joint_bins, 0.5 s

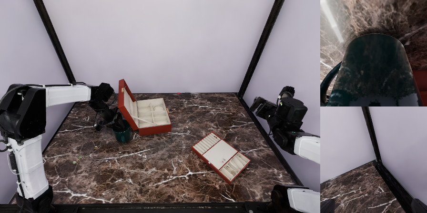R joints 0 59 26 23 15 18, 354 -463 223, 93 -31 -18, -35 -90 -25, 96. L joints -19 112 84 -51 27 -113, 355 194 78, -2 -49 -87, 100 1 -2, 15. Camera -166 5 652, 76 0 -65, -1 -100 0

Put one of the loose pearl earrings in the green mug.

128 128 128 128 128 128 255 128 128 127 128 128 128 27
